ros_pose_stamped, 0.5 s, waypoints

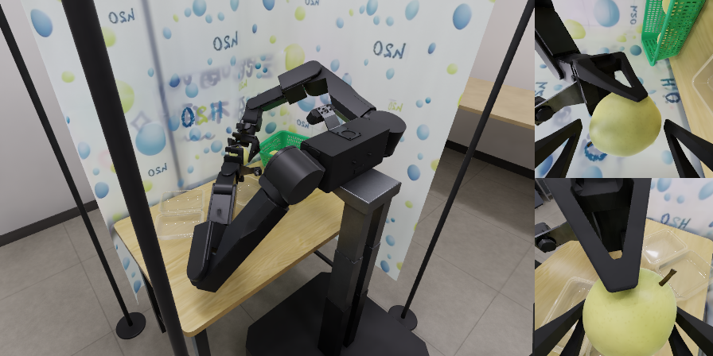R 416 83 218, -40 70 -59, 86 50 1, 78. L 403 98 229, 66 -75 -4, -1 5 -100, 96. Camera -484 703 864, 63 -53 -56, -65 -76 0
right_pose: {position: {x: 0.4157, y: 0.0828, z: 0.2175}, orientation: {x: -0.443, y: -0.774, z: -0.227, w: 0.390}}
right_gripper: {position: 0.0782}
left_pose: {position: {x: 0.4033, y: 0.0977, z: 0.2294}, orientation: {x: -0.248, y: 0.678, z: -0.644, w: 0.251}}
left_gripper: {position: 0.0961}

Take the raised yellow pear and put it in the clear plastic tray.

right_pose: {position: {x: 0.4148, y: 0.0826, z: 0.2176}, orientation: {x: -0.443, y: -0.775, z: -0.226, w: 0.389}}
right_gripper: {position: 0.0706}
left_pose: {position: {x: 0.4152, y: 0.0836, z: 0.2269}, orientation: {x: -0.259, y: 0.675, z: -0.646, w: 0.246}}
left_gripper: {position: 0.0893}
